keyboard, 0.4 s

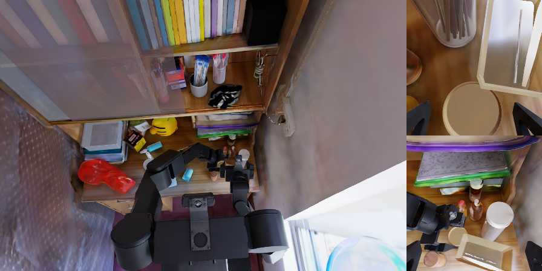R 125 1106 378, 1 59 81, 100 -1 -1, 99. L 76 1356 460, 60 79 -10, -16 0 -99, 77. Camera 1391, -2 90 43, 100 2 0

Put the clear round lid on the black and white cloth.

L> x1
